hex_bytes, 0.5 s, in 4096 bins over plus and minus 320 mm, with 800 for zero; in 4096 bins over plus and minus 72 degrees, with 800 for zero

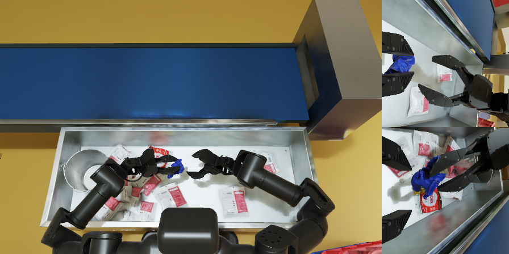R -10 1229 380, -68 71 20, 29 1 96, 79. L -82 1209 377, 78 58 26, 31 0 -95, 32. Camera 1510, -1 90 43, 100 1 0

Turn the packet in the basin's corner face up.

5368F36C479D6C273C4266B474649B9C96A6656FFF
